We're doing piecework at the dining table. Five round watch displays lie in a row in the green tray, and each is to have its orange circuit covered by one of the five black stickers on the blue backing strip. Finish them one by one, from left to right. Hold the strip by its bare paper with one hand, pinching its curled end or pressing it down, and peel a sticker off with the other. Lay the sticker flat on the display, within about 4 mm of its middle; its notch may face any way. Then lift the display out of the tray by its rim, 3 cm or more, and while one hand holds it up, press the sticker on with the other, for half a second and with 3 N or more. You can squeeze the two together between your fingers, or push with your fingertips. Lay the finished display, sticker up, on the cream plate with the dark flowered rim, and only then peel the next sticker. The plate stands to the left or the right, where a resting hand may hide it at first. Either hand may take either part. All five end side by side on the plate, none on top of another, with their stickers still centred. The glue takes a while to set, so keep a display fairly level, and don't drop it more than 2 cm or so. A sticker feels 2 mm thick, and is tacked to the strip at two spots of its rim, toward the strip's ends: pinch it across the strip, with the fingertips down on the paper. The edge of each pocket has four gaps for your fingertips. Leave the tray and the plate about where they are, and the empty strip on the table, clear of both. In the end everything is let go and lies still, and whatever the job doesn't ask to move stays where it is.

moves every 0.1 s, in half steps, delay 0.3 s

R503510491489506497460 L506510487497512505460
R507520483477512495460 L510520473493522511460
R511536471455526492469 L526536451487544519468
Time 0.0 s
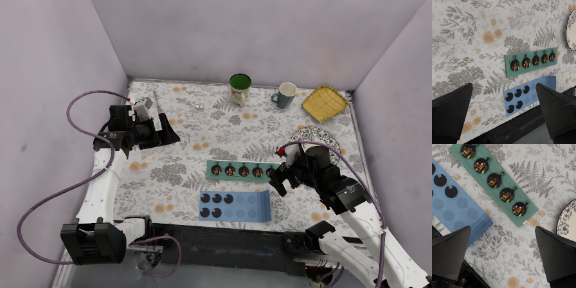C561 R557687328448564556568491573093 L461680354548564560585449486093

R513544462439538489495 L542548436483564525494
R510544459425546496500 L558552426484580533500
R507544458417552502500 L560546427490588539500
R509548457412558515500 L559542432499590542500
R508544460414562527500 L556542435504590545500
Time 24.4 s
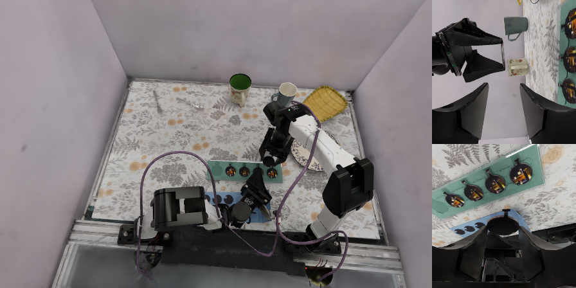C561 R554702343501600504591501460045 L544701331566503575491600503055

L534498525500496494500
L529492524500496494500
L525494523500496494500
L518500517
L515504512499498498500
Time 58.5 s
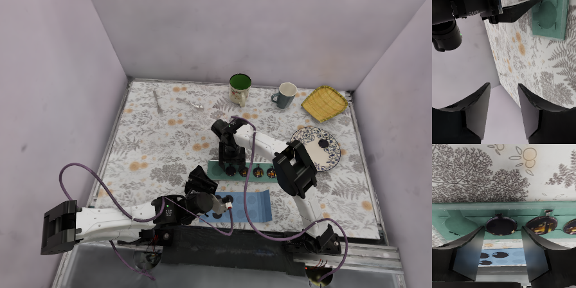C561 R520730346502600503600498500053 L489698330539545580478589460041

R499504498
R499504498
R499504498
R499504498
hold
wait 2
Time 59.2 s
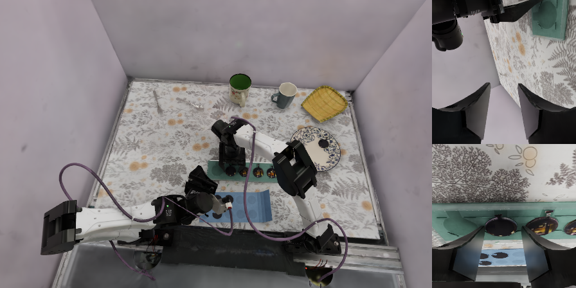C561 R520731346502600502600498500053 L489698330539545580478589460041

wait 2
R502502499499500498494
R500500500500500500494
R502500499499500498489
R504500501499500498489
R506500500499500496489
R508500499499500496489
R506490500501500497494
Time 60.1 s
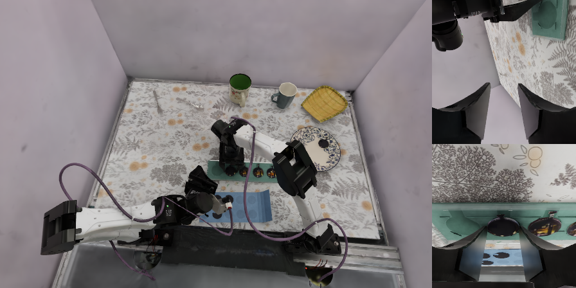C561 R519731346500600502600500500044 L489698330539545580478589460041

R504480501502500499494
R511450501502502499494 L528484503509502489500
R519420500503504501504 L557470506516506478500
R559396499503518501500 L603458506530512469500
R591370501506532504500 L635448506542516463500
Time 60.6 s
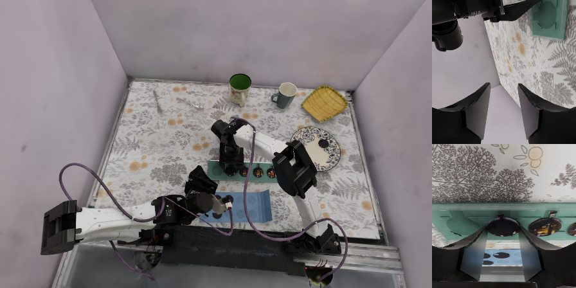C561 R519731346500600502600500500044 L489697330539545580478589460041

R630356505509548508500 L653452504551520462500
R656360499506556506500 L659452504553520461500
R644384494506552504500 L657460503551520464500
R623408489503546503500 L663460501549522463500
R584432487501532502500 L656470505538520468500
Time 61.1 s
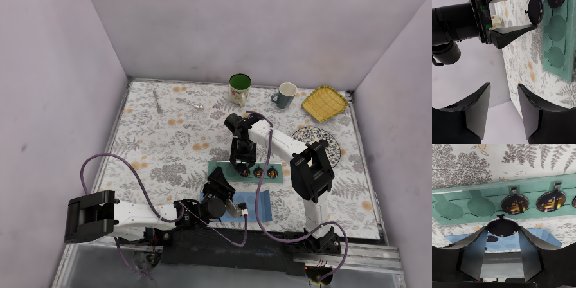C561 R536715345500600503598500482044 L512700329553529580480596479041

R561448486499522503500 L644472509529520473500
R534460489501512502500 L609458512518514473500
R518468490501508504500 L583454516511510477500
R509470491503504503500 L549460513507506483500
R506470494503504503500 L530466509504504486500
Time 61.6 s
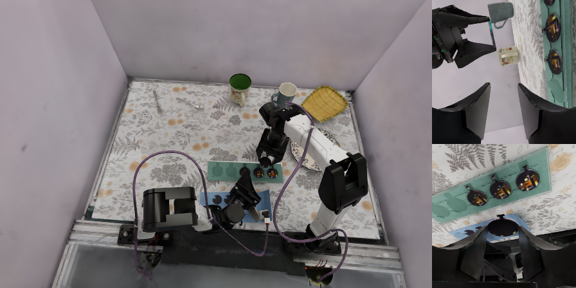C561 R553706345501600503593500462044 L535707331562513577482598498041

R507470496504504505500 L520476508503502489500
R507470496506504504500 L517480507503502491500
R505472496506504504500 L517480507503502491500
R502480499 L517480507503500491500
R500492500 L515482506501500491500
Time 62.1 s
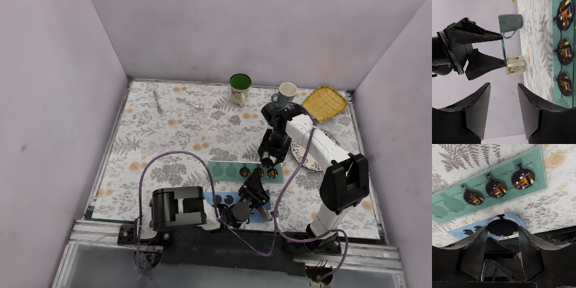C561 R554704344501600502592500461044 L541704331565508575487599501041

L509488503502500493500
R499504504 L503494501
R497504505
R497504505
R497504505
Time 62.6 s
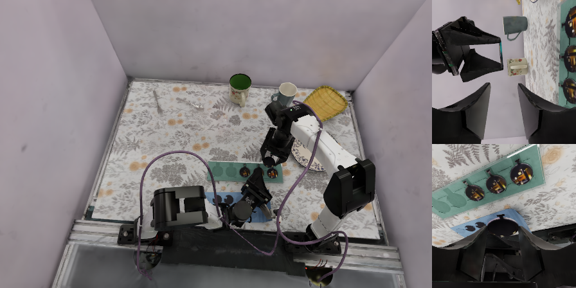C561 R555701343499600504591502459044 L543702332566504575491600503041

R497504505
R497504505
R497504505
R497502505
R497500503
R499500503
hold
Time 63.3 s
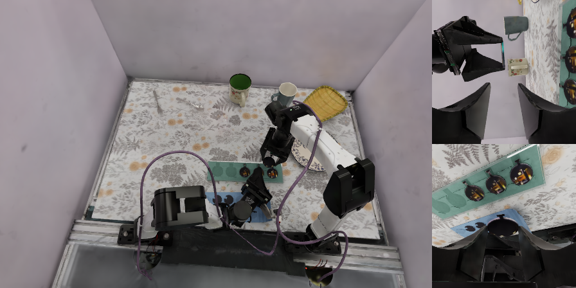C561 R554702343500600503591502459044 L543701332566503575491600503041

hold
L508506506498500501523
L517510513498498501523
L528512520499496498516
L534512525
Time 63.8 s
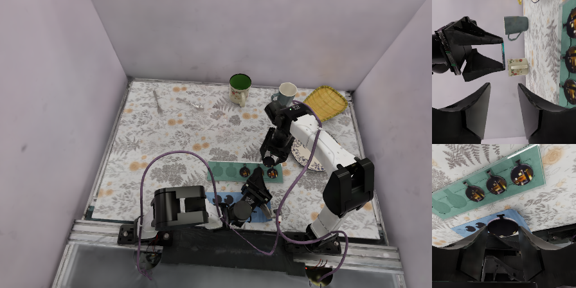C561 R554702343500600503591502459044 L543701332566503575491600503047

L534506525501496496500
L531498523500496494500
L528492522501496491500
L527490518502496493500
L520494515
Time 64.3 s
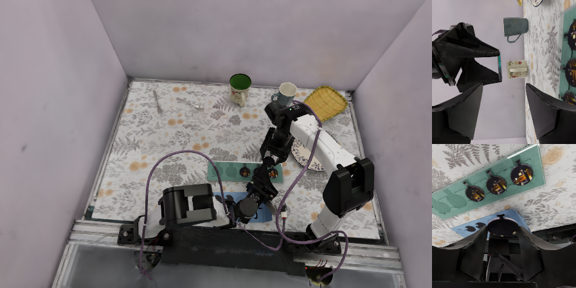C561 R554702343500600503591502459044 L549703336564502577494600503064

L515496512501498496500
L507498508
L504500505
hold
L503496501
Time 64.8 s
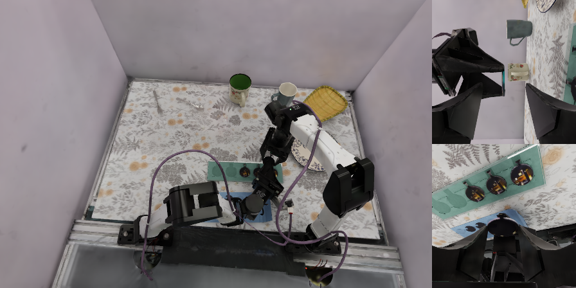C561 R554702343500600503591502459044 L553702339563499578497600504064

L503496501
hold
hold
hold
hold
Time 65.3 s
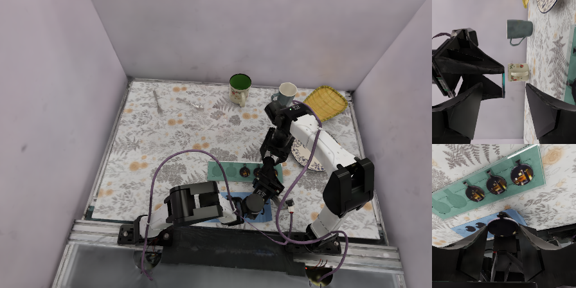C561 R554702343500600503591502459044 L554702339563498578498600504064

L500502500498500501492
L500502500498500501492
L500500500500500500484
L500500500500500500484
L500500500498500501484
L500500500500500500484
L500500500500500500484
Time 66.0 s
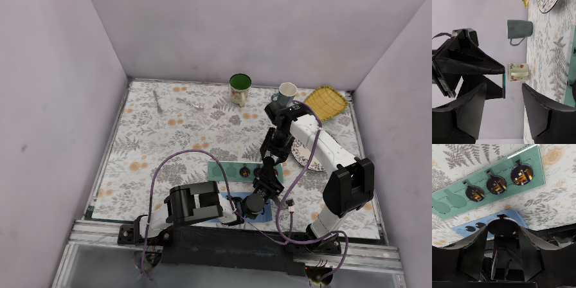C561 R554702343500600503591502459044 L554702339562498578498600504045

L500500500500500500484
L500500500500500500484
L500500500500500500485
L500500500500500500488
L500500500500500500492
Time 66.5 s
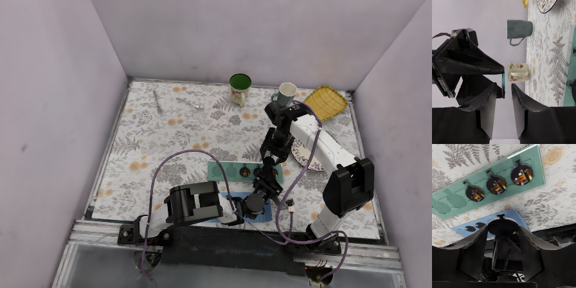C561 R554702343500600503591502459044 L554702339562499578497600504017

L500500500500500500494
L500500500500500500495
L498502501
L498500501
L500500500
L500500500
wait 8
R499500498500498500490 L500500500500500500540
L500500500500500500540
L498500501500500500538
L498500501500500500507
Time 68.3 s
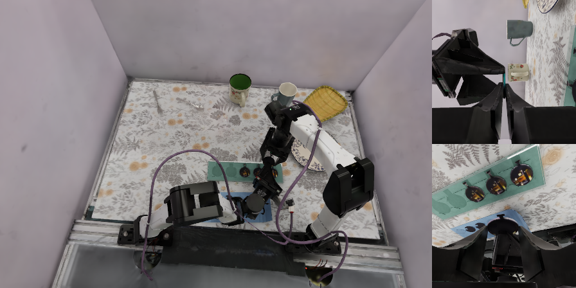C561 R554702343500600504591502459044 L554702339563499578498600504010

hold
hold
hold
hold
hold
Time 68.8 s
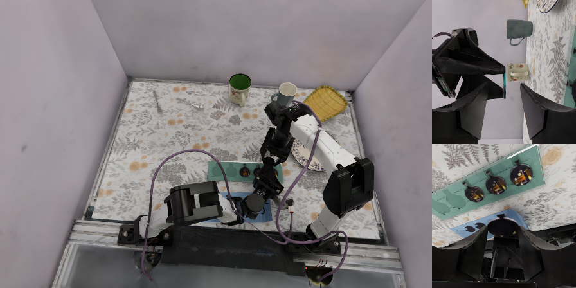C561 R555702343500600503591501459044 L554702340562499578498600504048

hold
R508498510
R515498518
R535500537500494500490
R554502556500494500490
R592514566501492497490
R620528561501490497490
R647540548501490497490 L483496493
R661548541501490497490 L466492488
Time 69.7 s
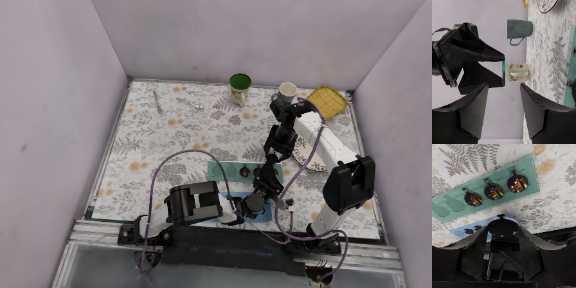C561 R560702348499600504592502461044 L554702340562499578498600504048

R666558531499490496490 L417524471483494518500
R663562528497490497490 L374544458468488532500
R651558528497492497490 L341552433442470549500
R640554527499494496490 L327562412424456563500
R622550531 L350558398407452563500
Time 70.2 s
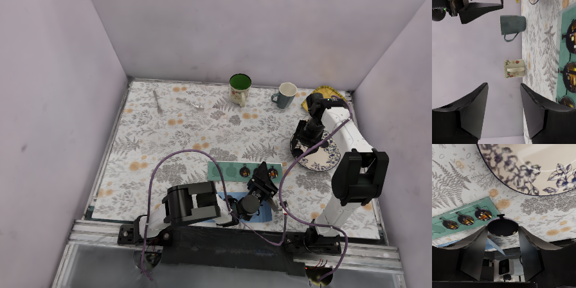C561 R592709356500600504591502460044 L543707337561509578488599498048

R612544539505496496490 L349568388392450570500
R591546539507498496490 L362560375377452566500
R575554534507498496490 L372538355361452559500
R552554523505498496490 L381524344348454551500
R535552518 L384522334339456547500
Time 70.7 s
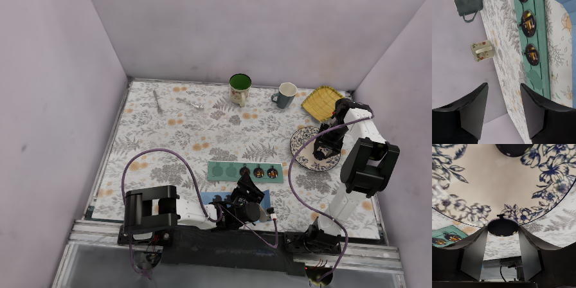C561 R615720359500600502591501459044 L530712327546547575473588462048

R525544513 L384528347346460543500
R519540506 L384532366359464539500
R516530503 L384542399396468535500
R513522502 L401546423434480528500
R512516498 L427540440463490521500
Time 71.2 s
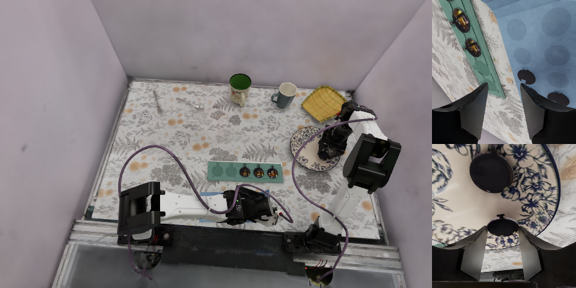C561 R620727362500600505592502460044 L523715310529591530475537411048

R511514496 L442538452478496516500
R511516496 L458520470487498513500
R511514496496502499490 L473506482494500506500
R509514497 L483498487
R506508498 L484498489
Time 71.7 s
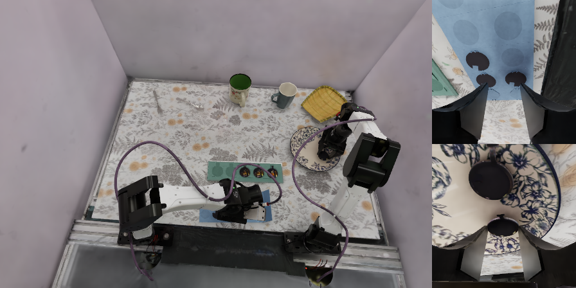C561 R620728362501600506592502461044 L512723302516598506482509402048

R504502501 L482498489
L482498489497502505500
L482498491497502505500
L485498492497502505500
L487500494498502507500
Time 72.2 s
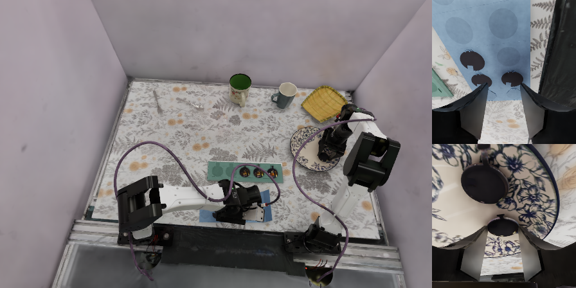C561 R621730362500600504592502460044 L511723302517598506483509402048

L490502495
L495502497
hold
hold
hold
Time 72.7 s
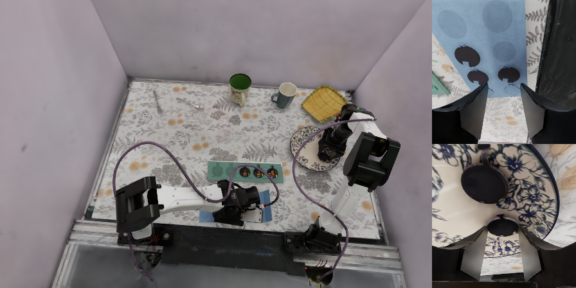C561 R621730362500600504592501460044 L509723300515599504482507402048

L503500503
L503500503
L503500503
L503500501
hold
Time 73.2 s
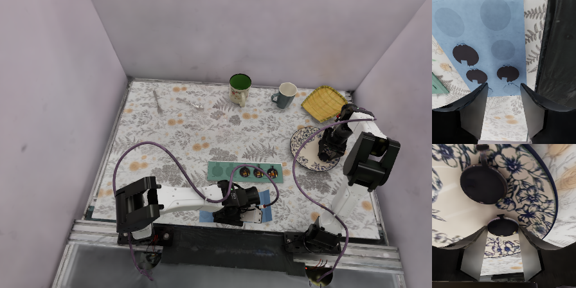C561 R621730362501600504592501460044 L509723300514599504482507402048

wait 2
R500498500500500500514
R500500500500500500508
R500500500500500500506
hold
R496500499 L503498501
R496500499 L503498501
R496500499 L503498501
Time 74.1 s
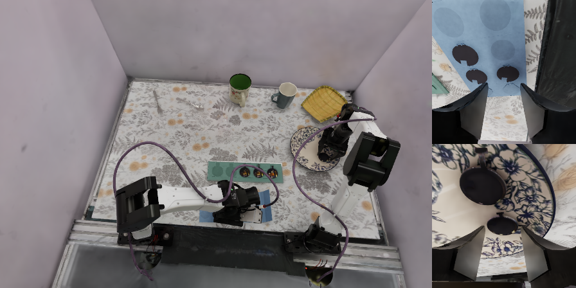C561 R622729362502600504592500460051 L509723300514599504482507402048

L503498503
L503500501
R494490496
R494478494497500503500
R486454490499498504500
R479430488502496506500
R441424463507490515500
R405420441514482523500
R367422411519474532500
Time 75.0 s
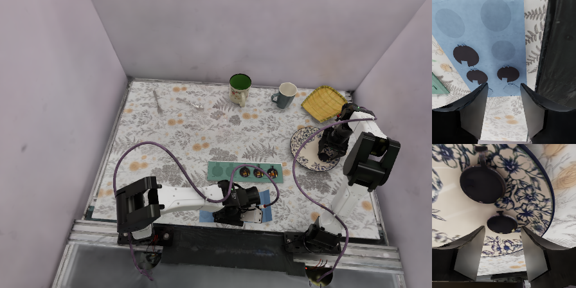C561 R622728361501600502592500460051 L509723300514599504482507402048

R344432400520466535500
R336446399520464540500
R336456401518464540500
R339462402516466543500 L500504500
R340462399515466544500 L498508501501500502500
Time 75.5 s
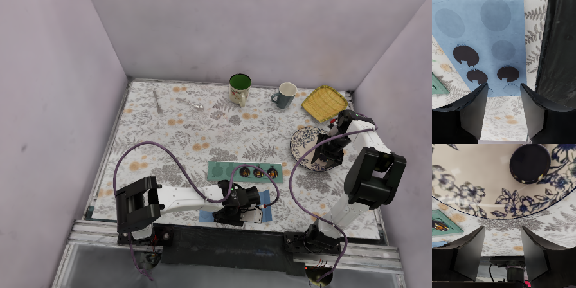C561 R603719344488599505595513473051 L509723300514599504482507402048

R341464401513470544500 L495516497497500505500
R341464403510474543500 L491524497497500509500
R348488424511480539500 L491526497497500509500
R355510443512484536500 L490524495497500509500
R384538467507492527500 L492516496497500505500
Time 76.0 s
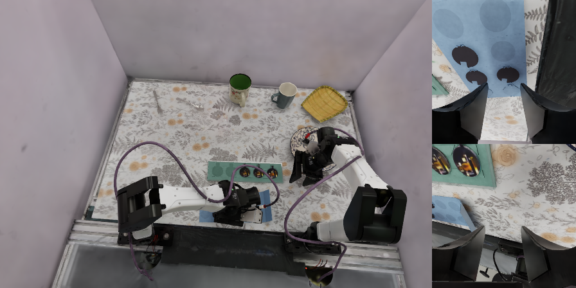C561 R576714324467594506594533497051 L509724300512599504482506402048

R409554486503498522500 L492512496
R438544497501502515500 L495506497
R456534494497502511500 L494506496
R466514494497502509500 L492506496
R475502494499502509500 L492506496
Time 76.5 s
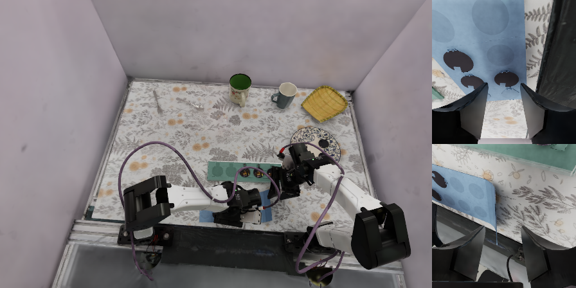C561 R558723314457590503590542507051 L508727300509600503481505402048

R481496494499502509500 L492506496
R483496493499502509500 L492506496
R484496491499500509500 L491506497
R485496488496500508500 L491504497
R487494487498498507500 L492504496
